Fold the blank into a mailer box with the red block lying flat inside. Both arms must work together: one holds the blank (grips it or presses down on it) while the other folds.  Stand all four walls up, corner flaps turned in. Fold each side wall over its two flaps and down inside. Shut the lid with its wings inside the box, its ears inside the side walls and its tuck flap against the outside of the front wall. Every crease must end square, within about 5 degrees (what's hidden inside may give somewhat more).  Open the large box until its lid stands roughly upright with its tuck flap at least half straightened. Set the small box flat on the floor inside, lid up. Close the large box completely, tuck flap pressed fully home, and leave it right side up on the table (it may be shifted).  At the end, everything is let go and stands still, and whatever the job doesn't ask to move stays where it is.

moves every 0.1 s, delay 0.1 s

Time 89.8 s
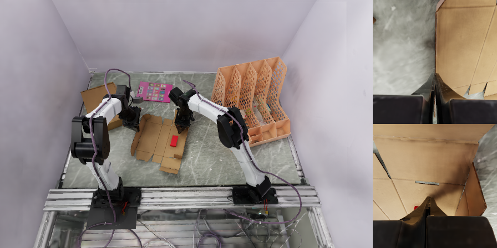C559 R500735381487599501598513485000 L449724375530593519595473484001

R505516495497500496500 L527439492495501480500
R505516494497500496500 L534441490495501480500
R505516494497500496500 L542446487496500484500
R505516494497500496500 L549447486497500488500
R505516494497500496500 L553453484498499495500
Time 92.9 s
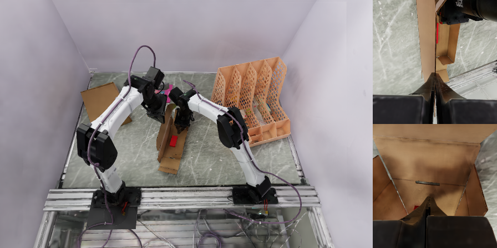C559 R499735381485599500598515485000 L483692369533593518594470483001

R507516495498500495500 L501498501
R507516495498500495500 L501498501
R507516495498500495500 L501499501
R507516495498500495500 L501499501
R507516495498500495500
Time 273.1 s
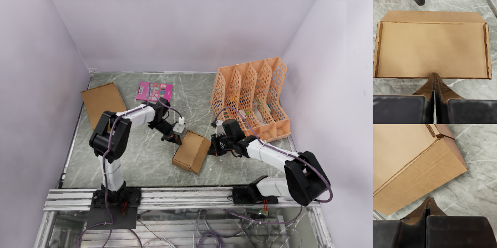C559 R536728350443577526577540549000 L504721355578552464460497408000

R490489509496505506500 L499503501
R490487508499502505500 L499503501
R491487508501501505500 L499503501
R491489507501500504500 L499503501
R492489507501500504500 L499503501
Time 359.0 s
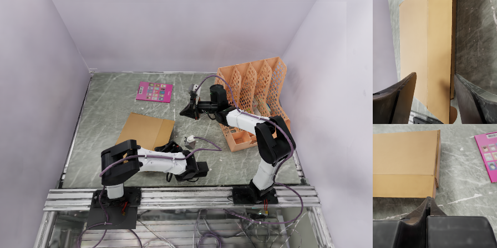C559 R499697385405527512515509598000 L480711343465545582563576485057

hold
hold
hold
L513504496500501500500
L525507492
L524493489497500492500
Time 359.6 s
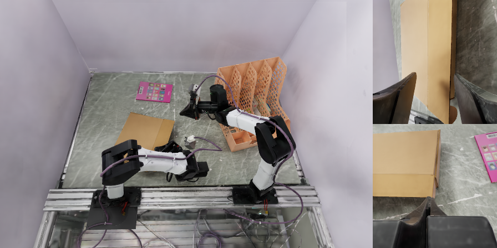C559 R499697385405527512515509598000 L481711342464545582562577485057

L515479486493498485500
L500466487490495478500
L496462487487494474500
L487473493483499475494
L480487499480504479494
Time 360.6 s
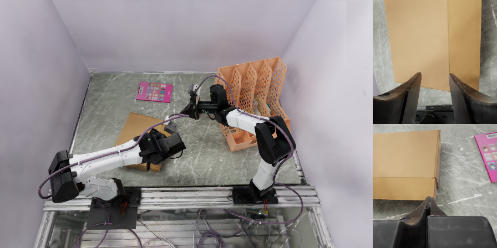C559 R499697385405527512515509598000 L470699342486571569586544473043

L497512517483527476492
L499510517485529475487
L500509518486531474492
R492505488500501494500 L501508518488532473487
R485510476499503487500 L501506519490532472492
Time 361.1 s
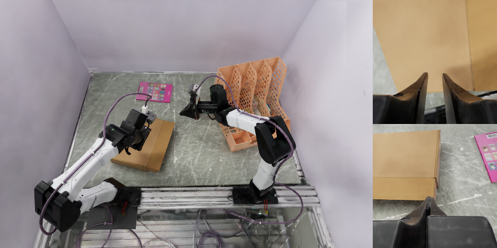C559 R499697385405527512515509598000 L454704349511587549589513457022

R486509477499503487500 L511502515496529476494
R486507473500504484500 L510496516498528475493
R490503476502506482500 L506492519499527474493
R494500484502506485500 L505490519500521477500
R491502478502506483500 L500495520499520477492
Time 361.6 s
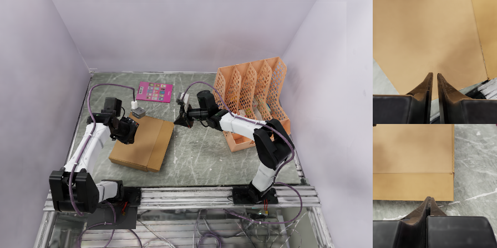C559 R491703373411544512518510598000 L447709353537588529580486442009

R491507476501507481500 L500496517498522475492
R496505483502507484500 L502494516501518478500
R494504480501506485500 L500505521504513482500
R497505485501507485500 L505511520508511486500
R497505485500507485500 L505514525508508488500
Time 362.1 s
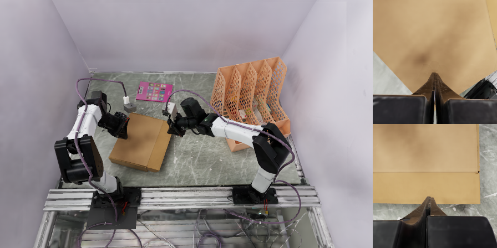C559 R485706363420558513520506598000 L440712358551585515570469436000

R496504487500506489500 L504511525509505489500
R498510487498506488500 L506504523511504490500
R500515489498507487500 L508497521512503490500
R499514489498506487500 L510496518512503490500
R498511488498505489500 L510497516510502490500
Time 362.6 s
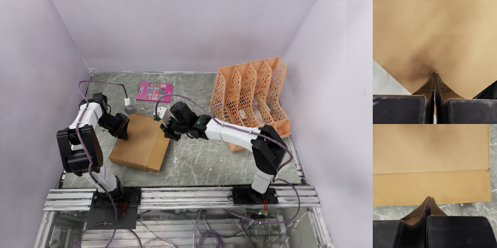C559 R482706357430569518525501597000 L439719360554583511565466432000

R500509491498505491500 L511497515510502490500
R501508494498505492500 L511498514509501490500
R502507496499505493500 L511498513508501490500
R503506498499504495500 L511500511508501490500
R504504499499503497500 L512503510507501490500
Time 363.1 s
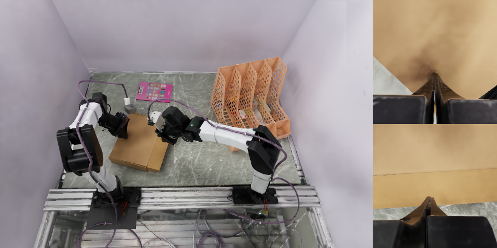C559 R480708353436575518527500596000 L439719362554583512565468431000

R504503501499503498500 L512505510507502490500
R503503501500502498500 L511505510507502490500
R503503501 L511505509507502491500
R502502501 L512505509507502491500
R501502500 L512505509507502491500
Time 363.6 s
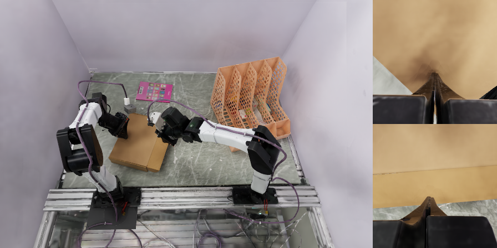C559 R480709353437576519528499596000 L439719362555583513565467431000

L512505510507502491500
L512505509507502491500
L512505509507502491500
L512505509507502491500
L512505509507502491500
L512505509507502491500
L512505509507502491500
R500502500 L511505509507502491500
R500505500 L512505509507502491500
R500508500 L512505509507502491500
R500511500 L512505509507502491500
R500513500 L512505509507502491500
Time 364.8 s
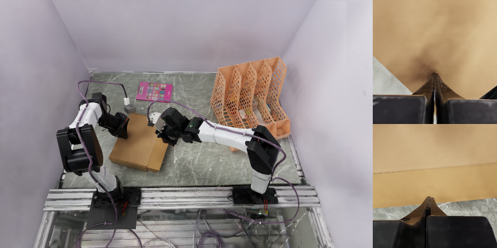C559 R481710353439577520529499596000 L439719362555583513565467432000

R500515500 L512505510507502491500
R501517499 L512505509507502491500
R503520499 L511505509507502491500
R503520498 L512505509507502491500
R503519498500500501500 L512505509507502491500
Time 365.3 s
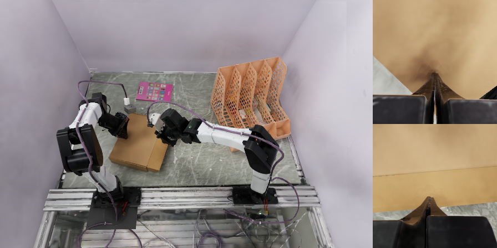C559 R480712354438576520529499596000 L439719362555583513565467432000

R502518499 L512505509507502491500
R502518499501500503500 L511505509507502491500
R501517499501500504500 L512505510507502491500
R501517499501500504500 L512505509507502491500
R500515500501500505500 L512505509507502491500
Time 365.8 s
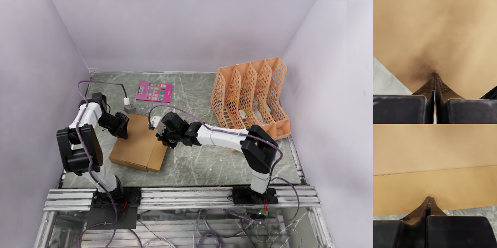C559 R480717354437575520529499596000 L439719362555582513565467432000

R499512501501500505500 L512505509507502491500
R499513500501500505500 L511505509507502491500
R499514500501500505500 L512505509507502491500
R499515500501500506500 L512505509507502491500
R499516500501500506500 L511505509507502491500
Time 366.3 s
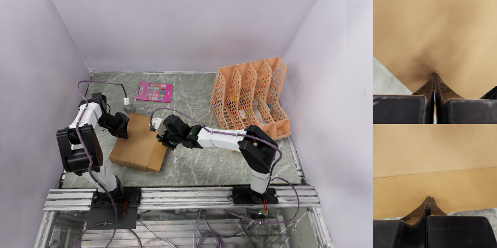C559 R479720354434572522530498595000 L439719362555582513565467432000

R498515500501500506500 L512505509507502491500
R498513500501500506500 L512505509507502491500
R497511500501499506500 L512505509507502491500
R497511500502499507500 L512505509507502491500
R496511500502499508500 L512505509507502491500
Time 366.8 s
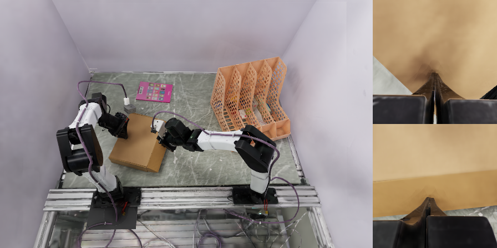C559 R478723355430567524531498595000 L439719362555582513565467432000

R495512499502499508500 L512505509507502491500
R494511499501499508500 L511505509507502491500
R495508499501499507500 L512505509507502491500
R495506499501499505500 L512504509507502491500
R494504499500498504500 L512504509507502492500
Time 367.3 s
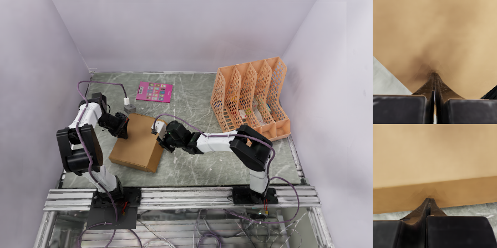C559 R476727355426562526531497595000 L439719362555582513565467432000

R493504498500498503500 L512504509507502492500
R491504499 L511504509507502492500
R491500499500499503500 L511504509507502491500
R488496501501499504500 L511504510507502491500
R487493502501499504500 L511504509507502492500
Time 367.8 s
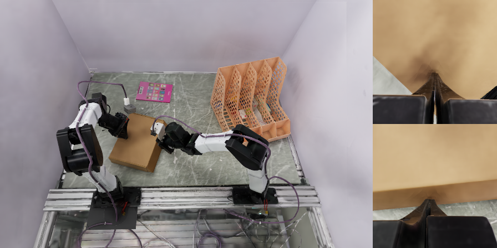C559 R475730355426563525531498595000 L439719362555582513565467432000

R486493503501499504500 L512504509507502492500
R486494504501499504500 L511503509507502492500
R490495502501499503500 L510503509506502493500
R493496501 L510503509506503494500
R495496501 L510504509506503494500
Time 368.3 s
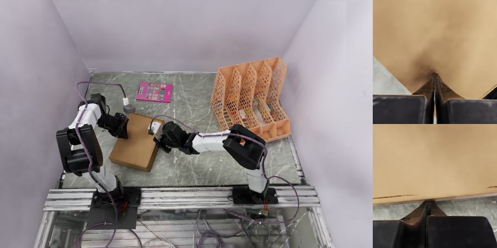C559 R472729356426562525531498595000 L439719362557581514565467432000

R494495501501499503500 L510503509506503494500
R495495501 L510503509506503494500
R495495501 L510503509505502494500
R495495500 L509503509505502494500
R495495501 L509503509505502494500
R495495501 L509504509505502494500
R495495501 L509503509505502494500
R495495501 L509503509505502494500
R495495500 L509504509505502494500
R495495500 L509503509505502494500
R501493499 L509503509505502494500
R507492497 L509503509505502494500
R515486494 L503497504505502494500
R522480491 L497490500505502494500
R531471490500500502523 L492480499505502494523
R537466491500501500523 L488469497504502494523
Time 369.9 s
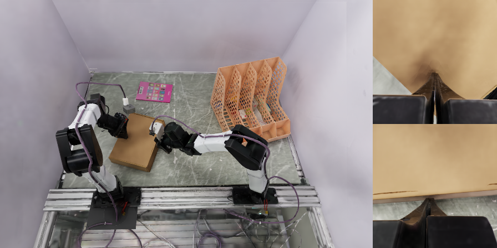C559 R473726354423559524529499596001 L438719362558580515564467430001

R542469492499501498540 L487459498504502494540
R547477491498501495524 L486453499505502494525
R551486489497502492540 L489452495504502494540
R553491487496501490526 L491453492502502493526
R553493486496501490539 L493453491501502492539
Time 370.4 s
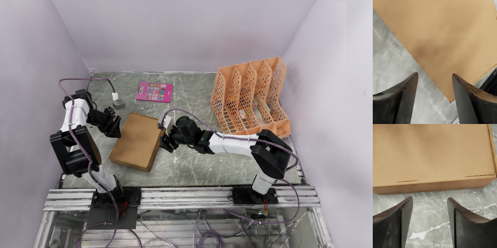C559 R479709353418551526529498596052 L430710362558580517564469429052

R553493486496500490524 L493452491501501492524
R545504488496500489516 L499464493501501492517
R535515489495500489500 L505476493501501492500
R527526490495500488500 L510485495500501492500
R525529491495501488500 L509487498501500493500
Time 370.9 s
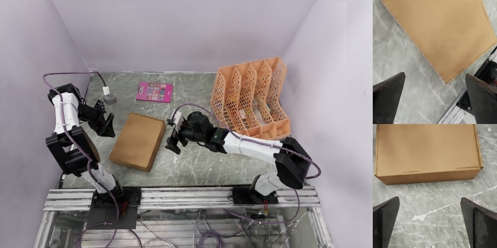C559 R489697352417549527529498596091 L425698360559579516562469428091

R524527492495501489500 L508488501502499493500
R523526493496501489500 L508487503503499494500
R521522494496501491500 L506488503503499494500
R515512497498501494500 L505491503503499496500
R509504499499501497500 L503495501502499497500
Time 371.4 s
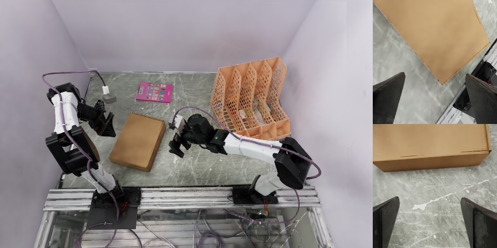C559 R493704350421557524529499596091 L427696359563576517561466428091

R503500500 L502498500
hold
hold
hold
hold
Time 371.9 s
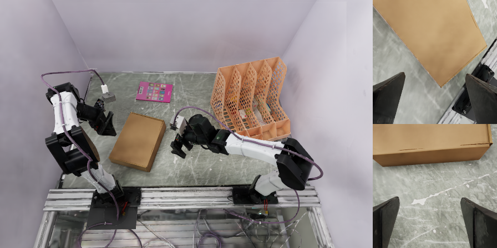C559 R495705349423558524529499596091 L427695360564574518560465428091

hold
hold
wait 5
L499502500
L499502500
L499502500
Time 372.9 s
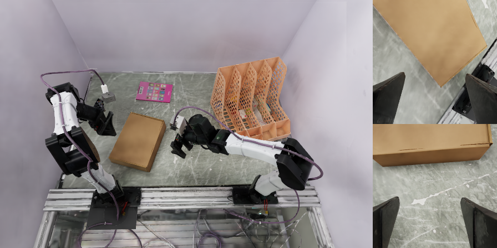C559 R495705349423558524529499596091 L427695360564574518560466428091

done
